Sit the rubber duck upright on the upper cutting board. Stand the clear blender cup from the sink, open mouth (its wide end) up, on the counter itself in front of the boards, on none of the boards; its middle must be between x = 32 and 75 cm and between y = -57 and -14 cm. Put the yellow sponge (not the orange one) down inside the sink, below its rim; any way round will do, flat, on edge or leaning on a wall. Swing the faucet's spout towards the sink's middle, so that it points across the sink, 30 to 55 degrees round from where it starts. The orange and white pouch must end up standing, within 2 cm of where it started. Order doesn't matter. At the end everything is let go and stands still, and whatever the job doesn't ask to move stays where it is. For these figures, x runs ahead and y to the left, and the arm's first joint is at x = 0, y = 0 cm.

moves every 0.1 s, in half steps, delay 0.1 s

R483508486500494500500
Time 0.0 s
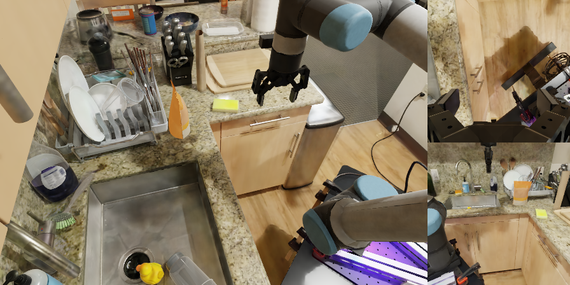C547 R544616392500600497598501519085

R470518473500488500500
R437536443500476500500
R416550425500470500500
R397562408500462500500
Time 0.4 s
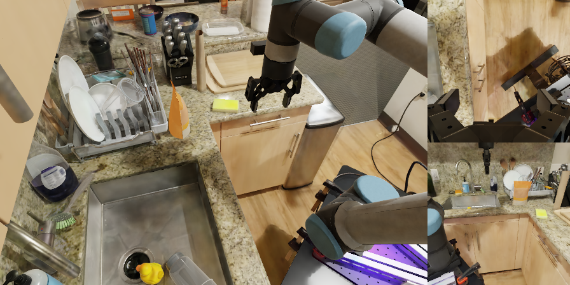C547 R533622382500600498594501533085

R394564405500462500500
R395566403500460500500
R395566403500462500500
R395568403499460498500
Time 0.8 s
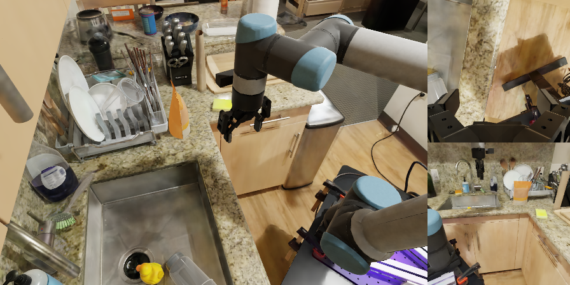C547 R516631368499600499585501552085

R395566403499460498500
R395566403501460497500
R395566403502460499500
R394568405502458499500
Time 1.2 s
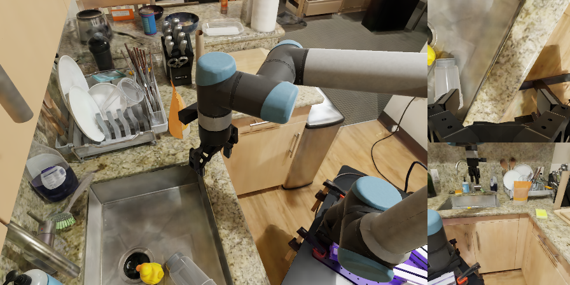C547 R497642351500600499570500571085

R395568407500456500500
R395570407500454500500
R397572408500452500500
R400580409502446499500
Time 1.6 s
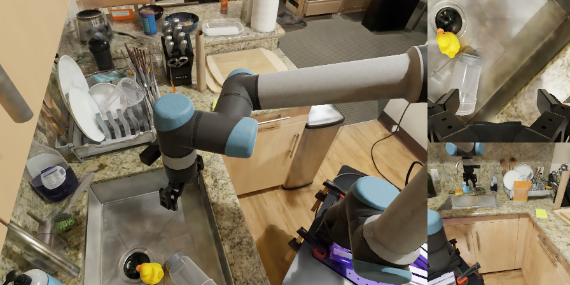C547 R478654334500600499548501588085

R401584410502442499500
R406594415502460499500
R409600420500482500500
R426612435
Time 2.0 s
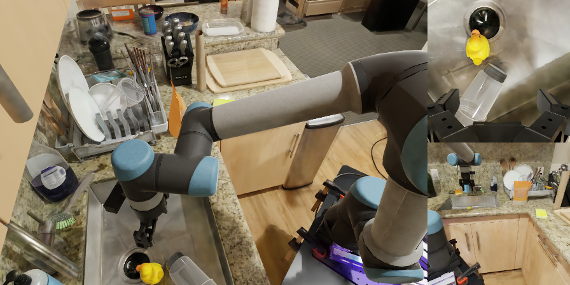C547 R460670319500600500524500597085

R440620448
R463632470
R474640482
R489628492
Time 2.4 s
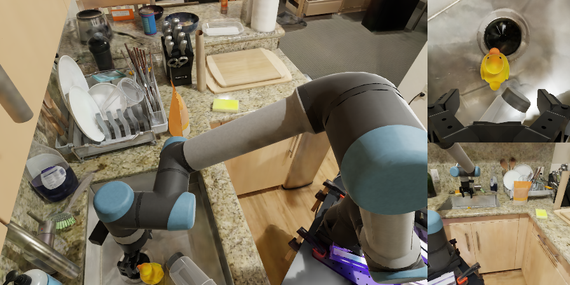C547 R451695313499600500524500597085

R493612492
R502580495
R503560496
R505530497
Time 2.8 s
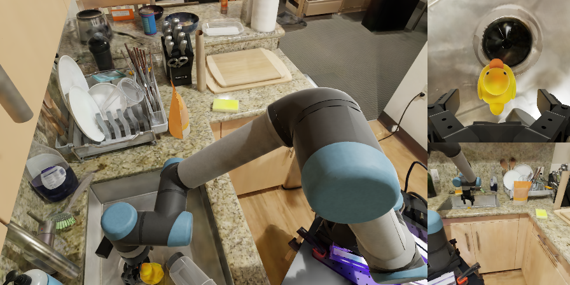C547 R449708312499600500524500597085

R505516497
R507506496
R507506496
R505506497
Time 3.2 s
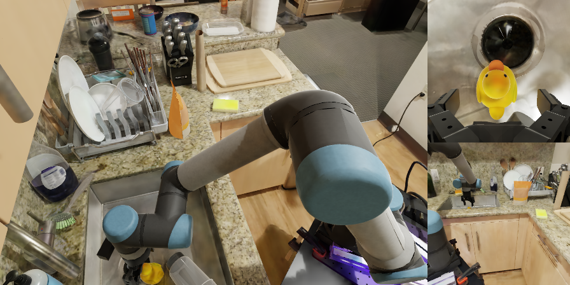C547 R450709312500600500524500597085

R504504498
R502502499
hold
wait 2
R497520499500500500476
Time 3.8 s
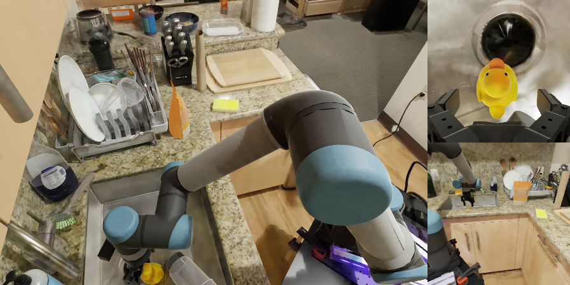C547 R450709312500600500524500597085

R493538499500502500476
R492548498500502500477
R493542499500500500492
R496524500500500500460
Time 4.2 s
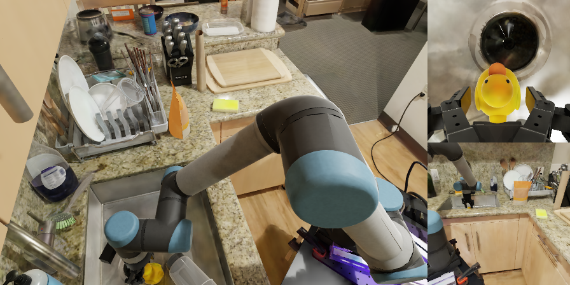C547 R449716312500600500524500597061

R496510500500500500460
R496500500500500500460
R496498500501500502460
R498498501501500502469
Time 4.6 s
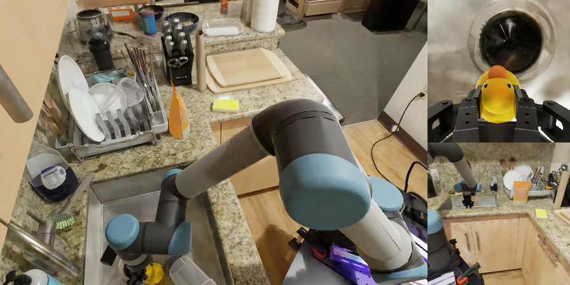C547 R449718312500600500524500597024

R498500501500500500476
R498500501498500501476
R498500501498500501476
hold
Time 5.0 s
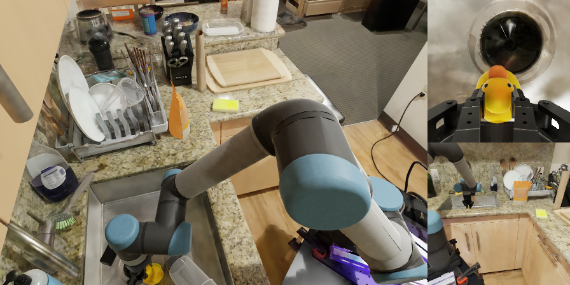C547 R449718312500600500524500597024

hold
hold
R501478502
R501456502
R504408503
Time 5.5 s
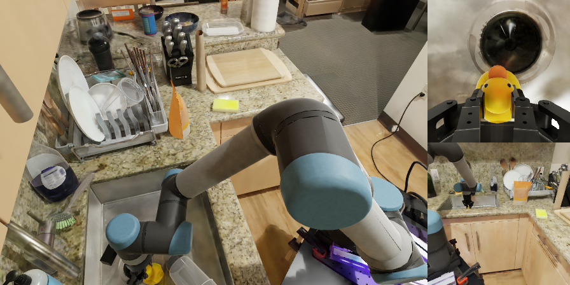C547 R450713311500600500524500597024

R505374504
R509344509
R512340514
R522342531
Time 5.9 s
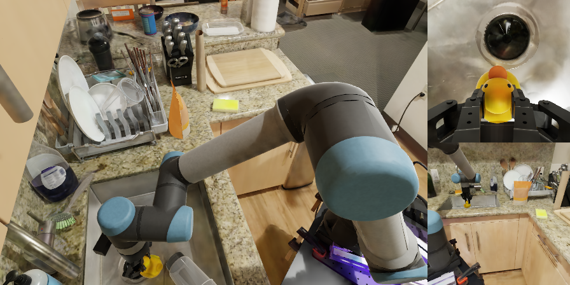C547 R452689313501600500524500597024

R529346548
R546364575
R554380591501498502490
R568412613
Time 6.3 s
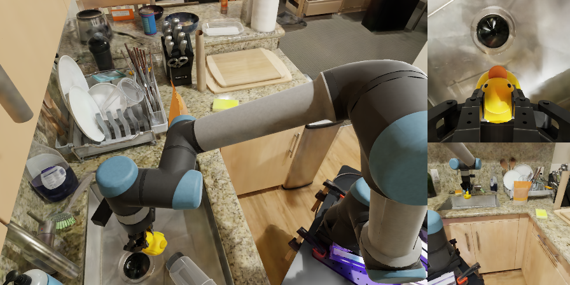C547 R459668323501600500524500597024

R574434624501496502490
R582462633
R580476634
R581488636500498500490
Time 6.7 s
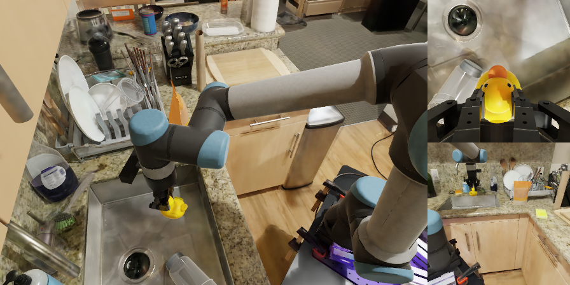C547 R473660345501600500522500597024

R582490638
R582490638
R584490637501498502490
R580492639
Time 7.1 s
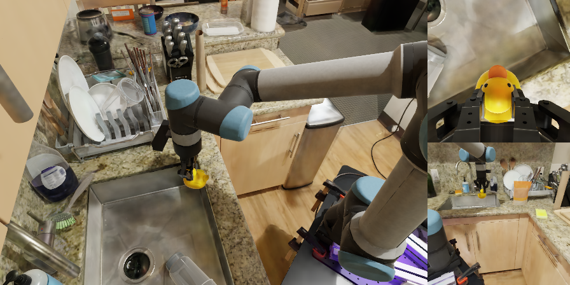C547 R488659369501600500521500598024

R580492639
R576492641501498502490
R575490641
R571490643501496502490
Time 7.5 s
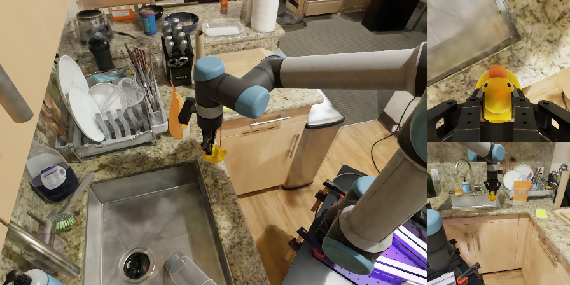C547 R503659396500600500519500598024

R570490642
R567490644
R566490646500498500490
R562490648
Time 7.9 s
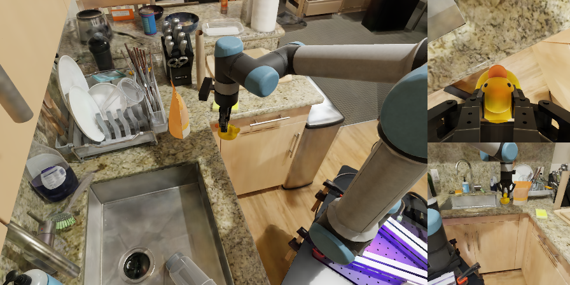C547 R515658421500600500518500598024

R561490649
R556492649500498500490
R555492652
R553492651500496500490
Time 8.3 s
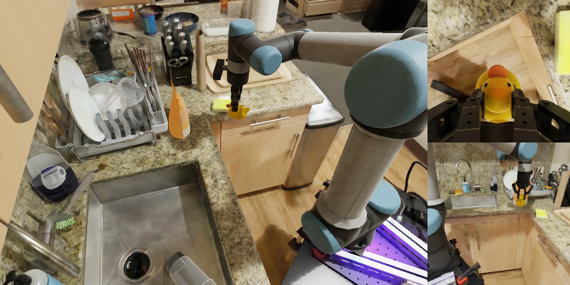C547 R525657447500600499516501599024

R552490654
R547490654
R547490654503498501490
R543490654
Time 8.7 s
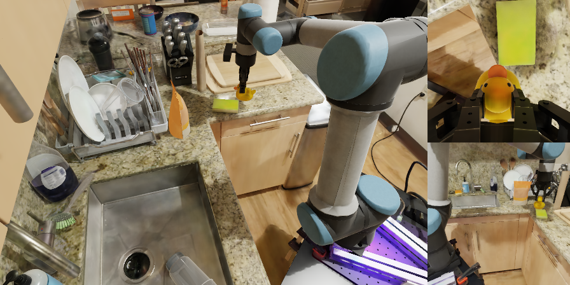C547 R533655474500600500514500599024

R543490654
R541490655500498500490
R544492656
R543492654500496500490
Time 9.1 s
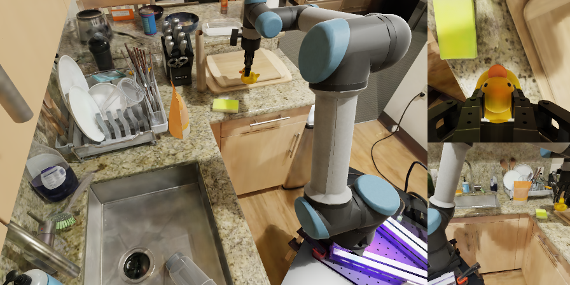C547 R538654498500600500513500599024

R543492654
R544496652
R543502650500498500490
R538516628
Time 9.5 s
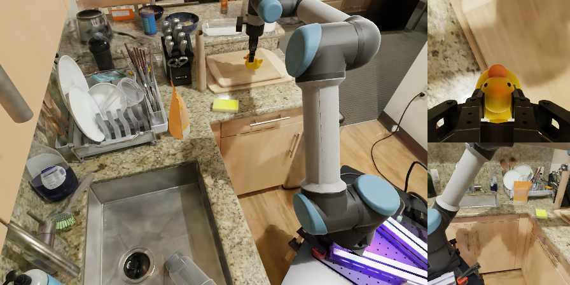C547 R545653525500600500512500599024

R532524610
R522542565
R515554540
R508558511
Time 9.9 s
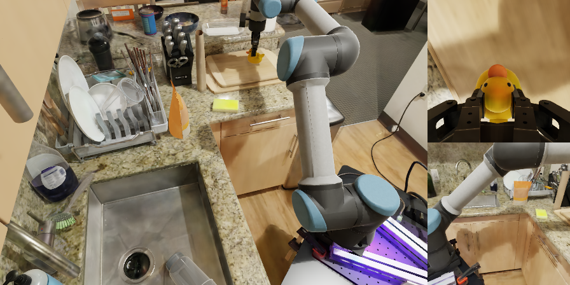C547 R549661539500600500511500599024

R507554508
R506544503
R506538503
R506520503
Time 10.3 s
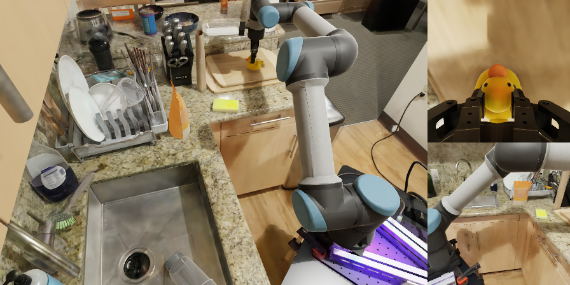C547 R549668540500600500511500599024

R505510502
R506502503
R506502503
R505502502
R505502502
R505502502
R507500501
R507500501
R507500501500500500531
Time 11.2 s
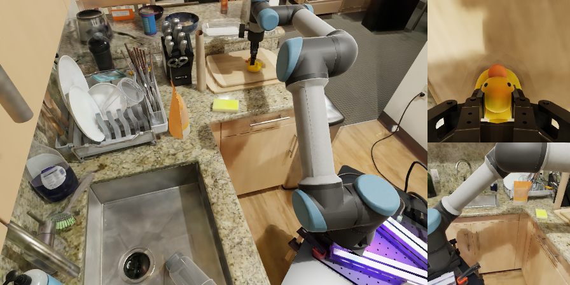C547 R549669540500600500511500599024

R505500502500500500531
R507500501500500500531
R507500501500500500523
R505476502500500500510
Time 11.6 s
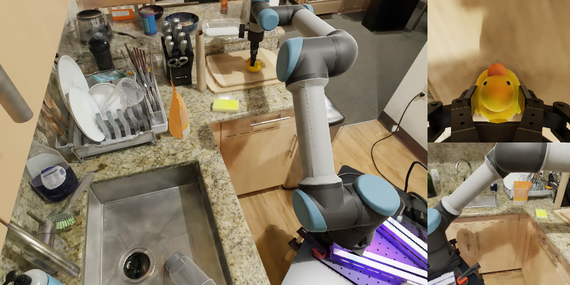C547 R549670539500600500511500599055

R502450504
R494424489
R487412475
R468430442502500499507
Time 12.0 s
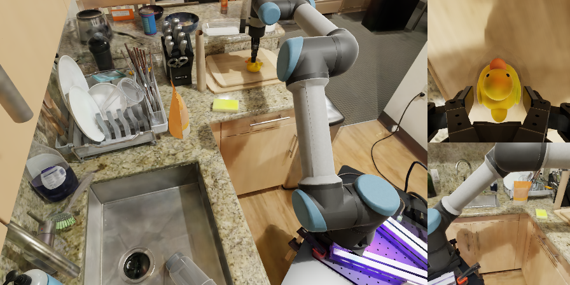C547 R549660538500600499511501599055

R455454417502500499507
R439486383502500499513
R433496373503500501507
R429506361501500502512
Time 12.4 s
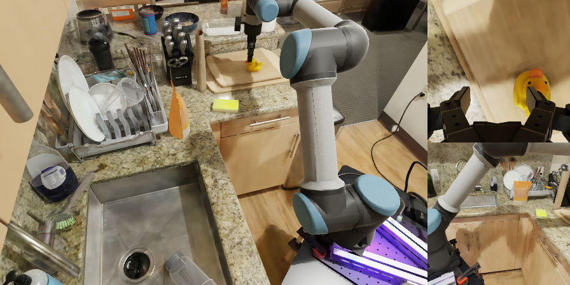C547 R538657517500600499511501599068

R429506361501500502507
R427508362500500500513
R427512362502500499508
R437526380503500501510
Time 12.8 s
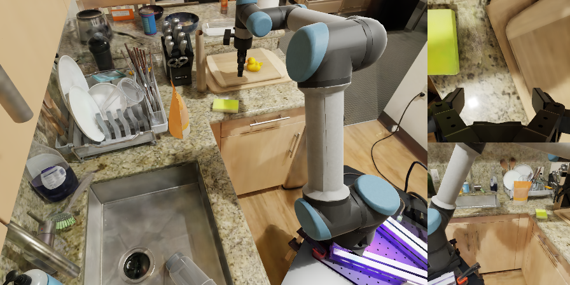C547 R527660495500600499511501599081

R444538394
R456550419
R462554430
R475544454
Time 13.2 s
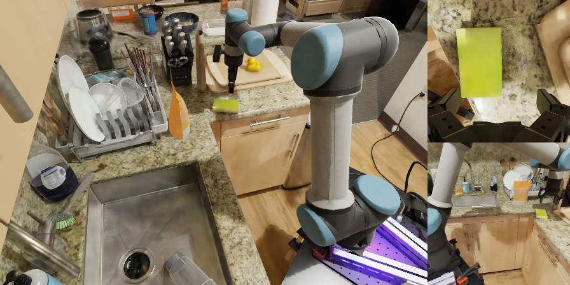C547 R519669479500600499511501599084

R481532469
R492512489
R494504494
hold
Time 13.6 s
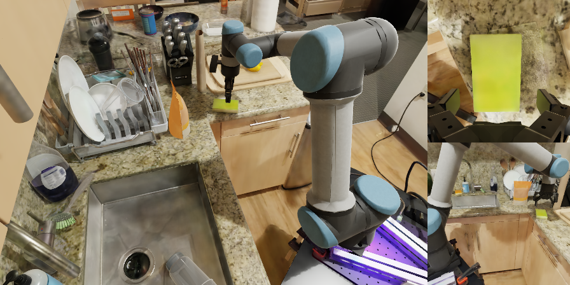C547 R517673475500600500511500599084

R497498499
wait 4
R493512499
R486528499
R485544497500498500500
R487550498
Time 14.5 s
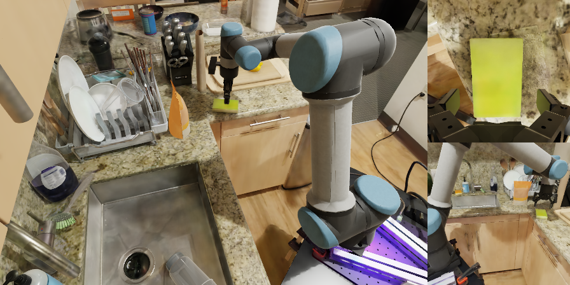C547 R515676475499600500511500599084

R495554498
R497556499
R502548499
R500540500
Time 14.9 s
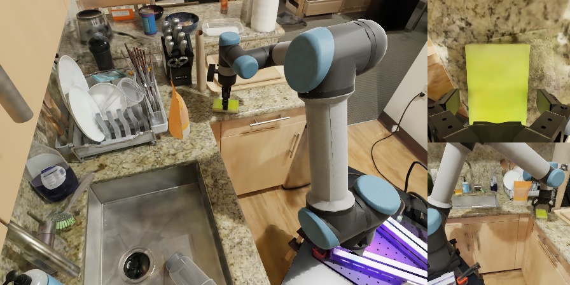C547 R514685474499600501510500599084

R500524500499500498460
R500516500499500498460
R502508499499500498460
R502508499497500499460
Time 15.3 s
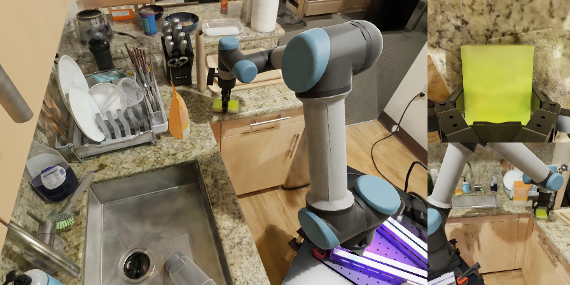C547 R514687475500600501510499599055

R502506499497500499460
R500504500500500500460
R500506500500500500460
R500506500
